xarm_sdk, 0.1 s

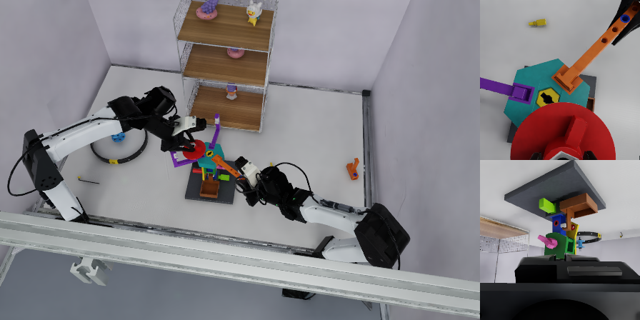R 194 -99 153, 47 74 -49, -84 54 1, 11. L 243 60 247, 11 -63 -77, -98 -18 0, 26. Camera -390 -180 1202, 53 7 -84, 15 -99 1
right.set_servo_cartesian([193.6, -99.4, 153.2, 178.7, 60.9, -123.8])
right.set_gripper_position(96)
left.set_servo_cartesian([242.6, 59.6, 246.5, -180.0, -39.8, -79.9])
left.set_gripper_position(228)

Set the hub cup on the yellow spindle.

right.set_servo_cartesian([193.3, -100.0, 146.2, 178.7, 60.5, -123.8])
right.set_gripper_position(0)
left.set_gripper_position(0)
